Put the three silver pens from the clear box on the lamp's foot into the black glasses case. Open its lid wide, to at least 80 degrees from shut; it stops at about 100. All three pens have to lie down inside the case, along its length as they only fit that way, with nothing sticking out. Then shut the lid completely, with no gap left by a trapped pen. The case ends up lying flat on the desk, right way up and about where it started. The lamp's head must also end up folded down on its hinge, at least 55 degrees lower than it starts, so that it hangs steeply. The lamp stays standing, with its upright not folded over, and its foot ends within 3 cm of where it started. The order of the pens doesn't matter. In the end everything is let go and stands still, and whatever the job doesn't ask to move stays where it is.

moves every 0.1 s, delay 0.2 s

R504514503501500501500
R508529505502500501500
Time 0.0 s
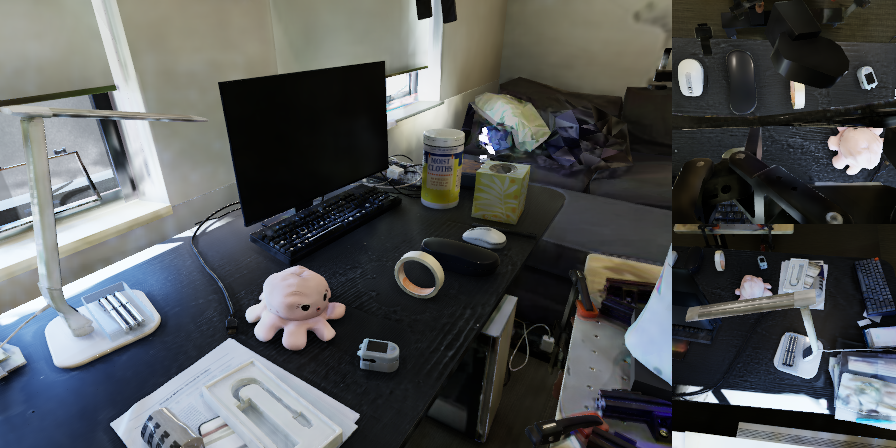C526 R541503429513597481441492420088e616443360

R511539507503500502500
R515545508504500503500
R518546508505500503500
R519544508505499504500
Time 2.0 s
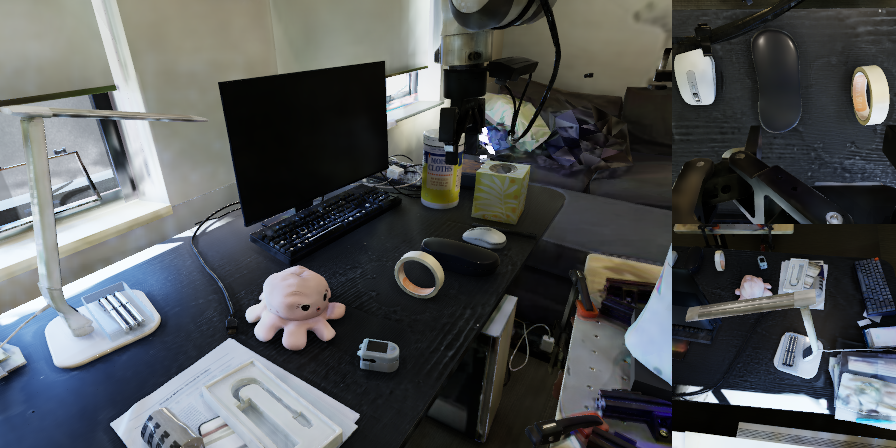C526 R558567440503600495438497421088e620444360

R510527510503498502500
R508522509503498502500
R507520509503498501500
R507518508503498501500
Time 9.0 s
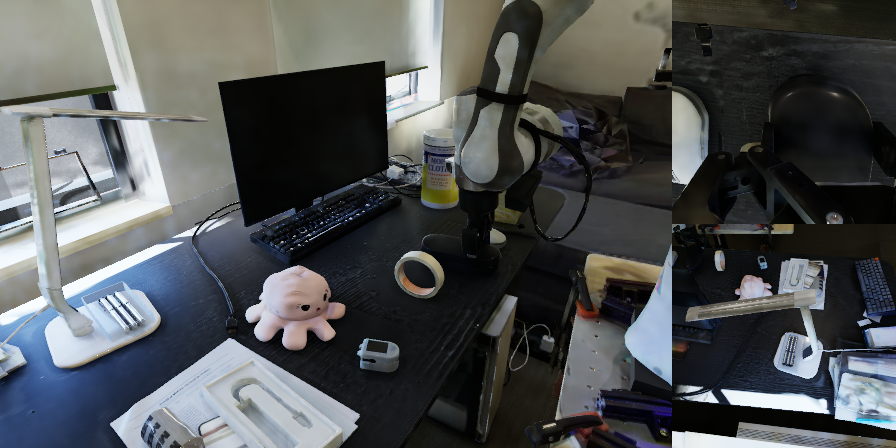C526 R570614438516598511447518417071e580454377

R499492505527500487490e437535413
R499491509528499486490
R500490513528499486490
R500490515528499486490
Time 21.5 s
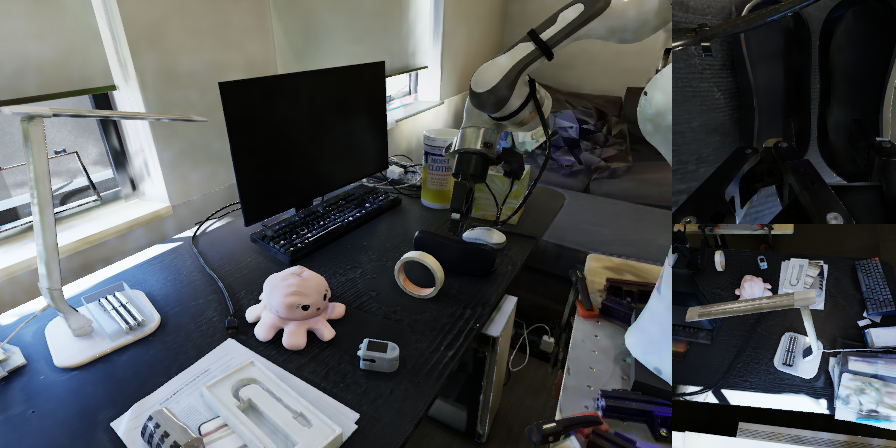C526 R558598449471584455461446426045e646472411

R489479465524502484500e452435437
R490487462525503483500e444439432
R493491464526504482500
R496494468527504482500
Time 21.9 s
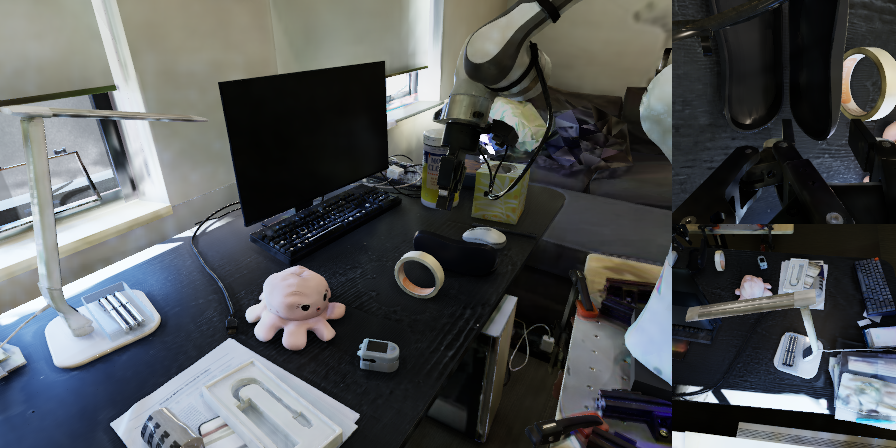C526 R548587443477593472456464418045e639460399

R494498471526505483500
R490501474524505484500
R490503480519504488500
R483503483515503492500
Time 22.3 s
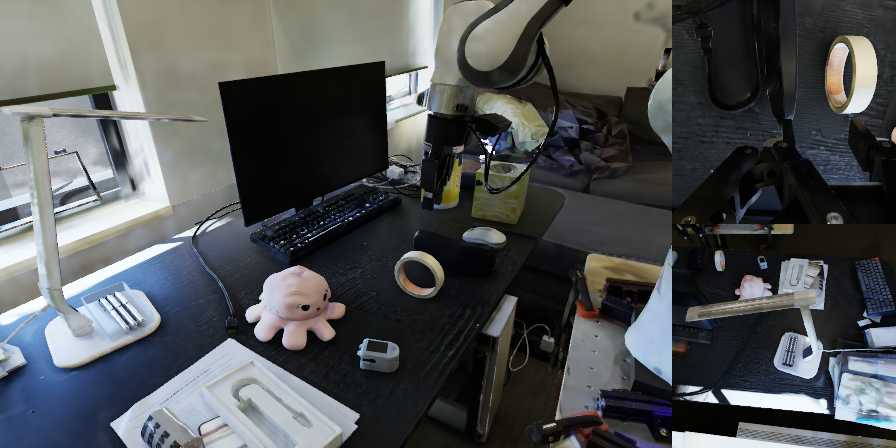C526 R541582433490599497449492414045e627448383

R477503486513503495500
R471502486512503497500
R479502491509503497500
R475504493507503499500
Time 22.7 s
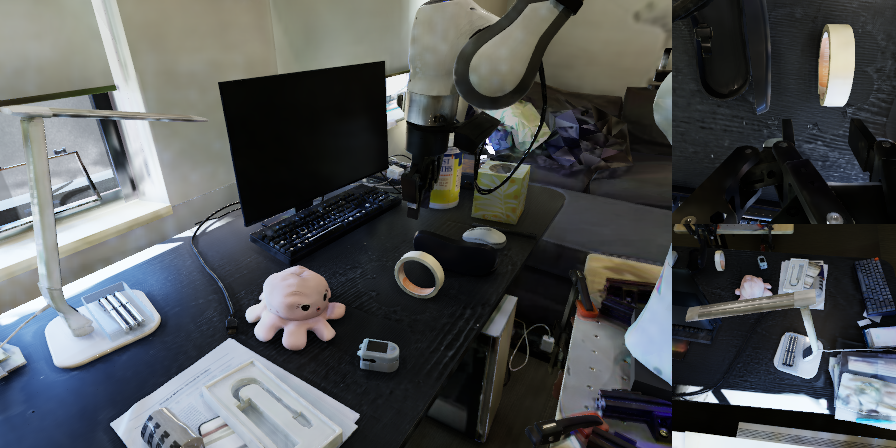C526 R532582425495599511447507416045e617445376

R470505496505502500500
R462506494505502502500
R469506495504502501500
R466507494503502501500
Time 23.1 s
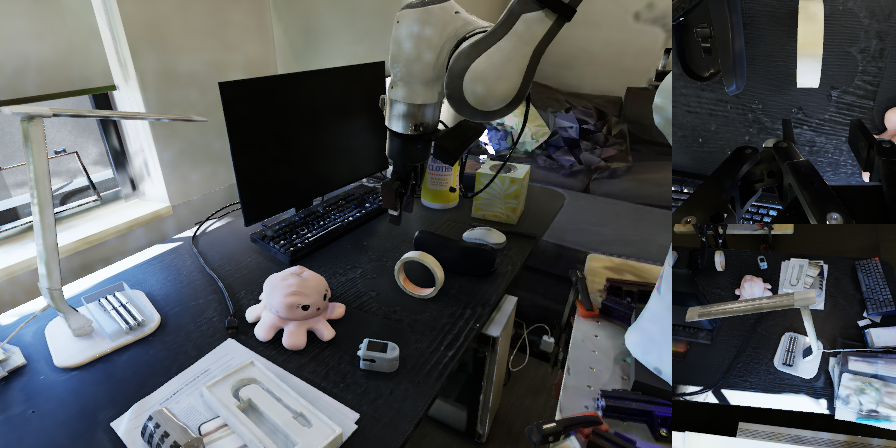C526 R523582421494599516445510417045e610445373

R464508494503502501500
R459508493503502502500
R467508496503501500500
R466509496503501500500
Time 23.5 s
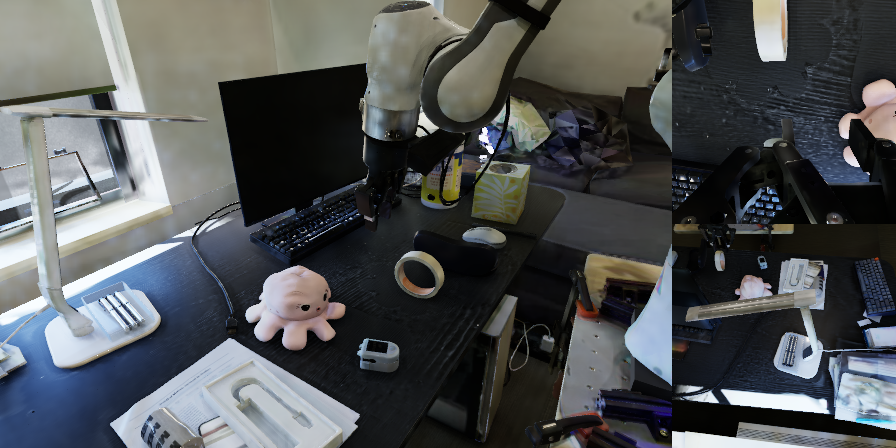C526 R512582417491598517442509419045e600446369

R464509496503501501500
R459508494503501502500
R467508497503500501500
R466509497503499501500
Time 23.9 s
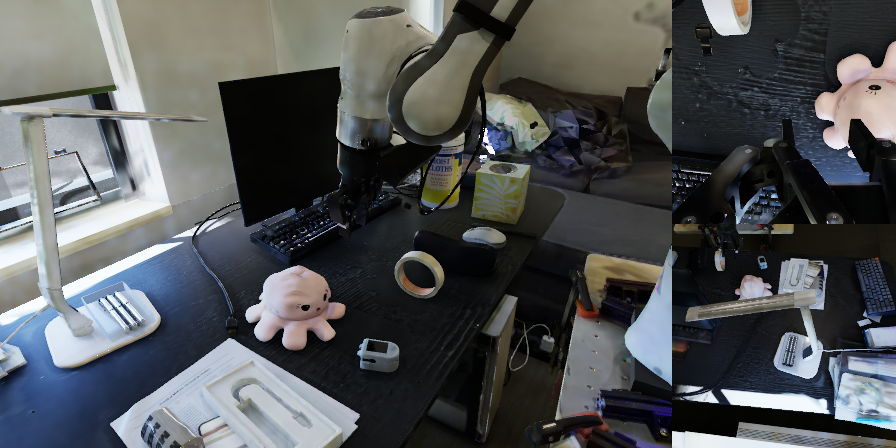C526 R499583413488597519439508421045e589448363

R464509497503500501500
R459509495503500502500
R467508497e471513491
R465509497503500501500e471515492
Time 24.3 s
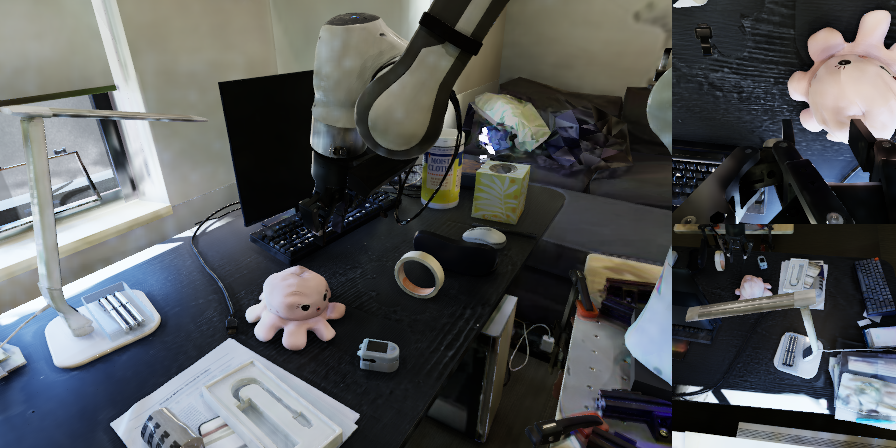C526 R489584410485597521438508422045e582450359

R463510497503501502500
R458509497502502503500
R466509499502502502500
R465510498502503502500
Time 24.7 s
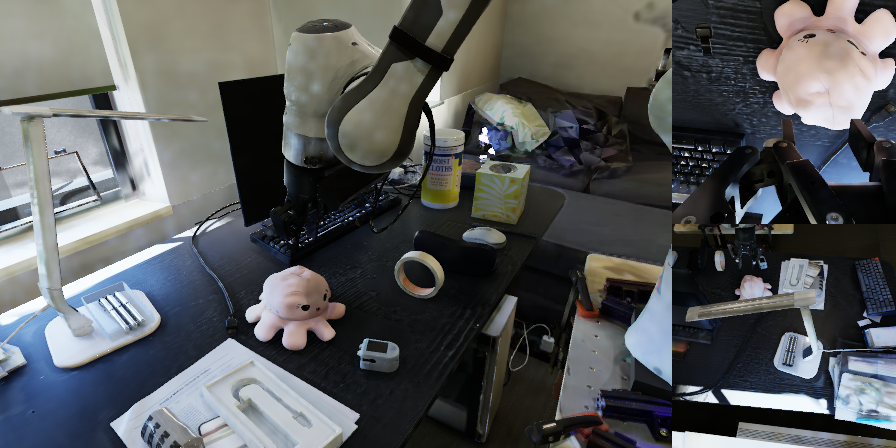C526 R478585405482596523439508421045e576454356

R462511498502503502500
R457511495502503503500
R465510498501503502500
R464511498501503502500
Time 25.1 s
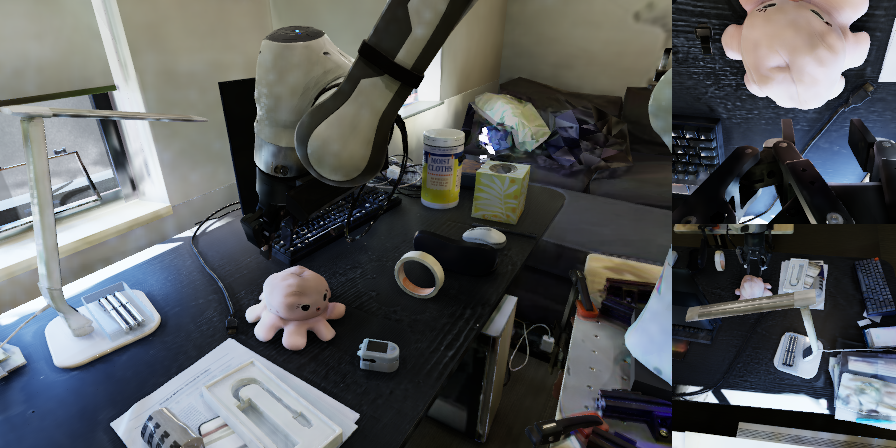C526 R467585402479595525437507422045e569458352

R462511497501503502500
R457511496502503502500
R465511498501502501500
R464512497501503501500
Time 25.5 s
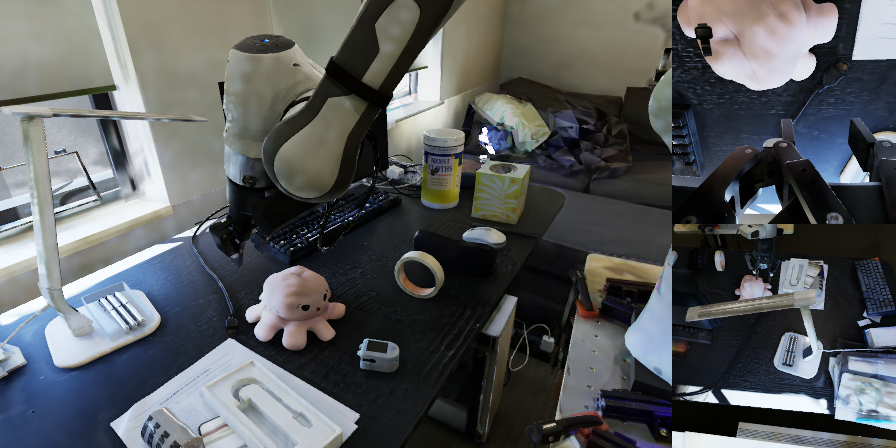C526 R454586398475593527436505423045e562464349

R462512497501503501500
R458511495501503501500
R466511497501503500500
R465512497501503500500
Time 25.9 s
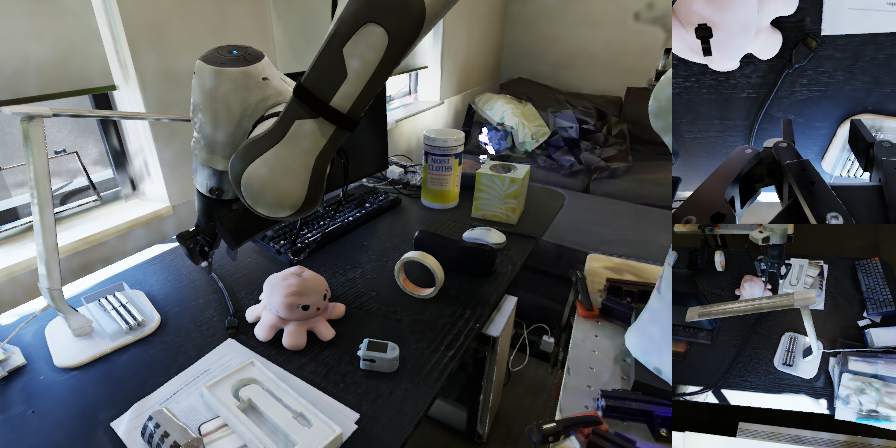C526 R444587394472592528435504424045e557469347

R462512497501503501500
R457512495501503501500
R466511497501503500500
R464515499501503500500
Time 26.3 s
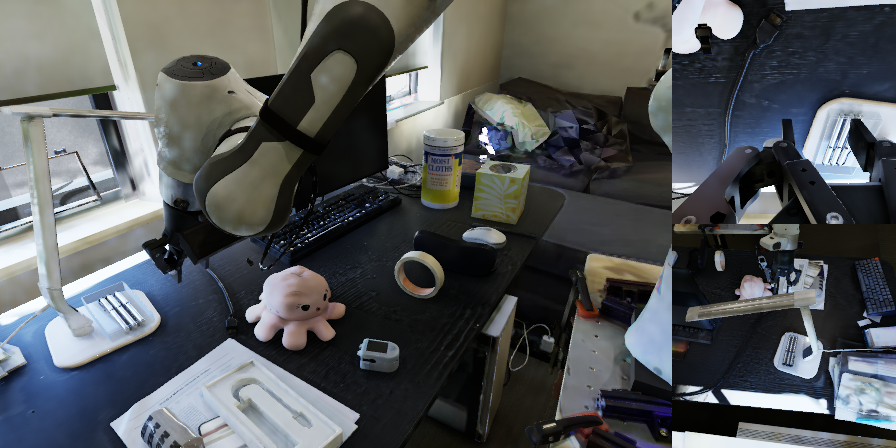C526 R431588390469590530434502425045e551476344

R461517501501503501500
R456519502501504501500
R465518505500503500500
R466526513500503500500
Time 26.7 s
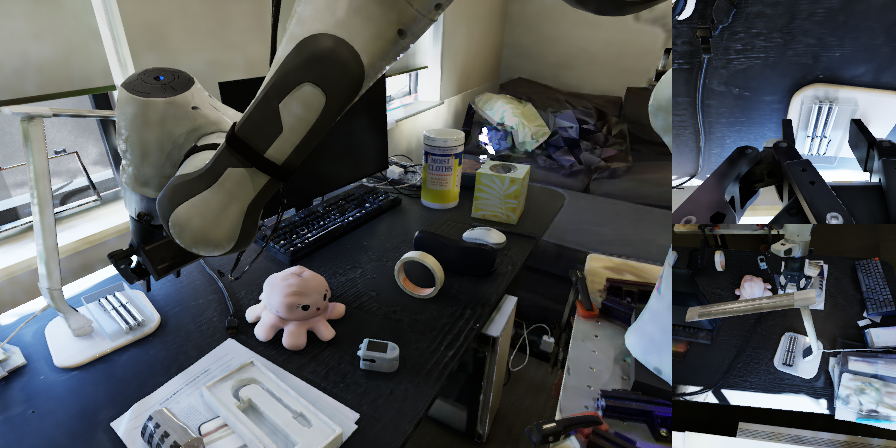C526 R422590387467589532433501426045e547483343

R467532521
R467536526500503500500
R472532524
R476531523
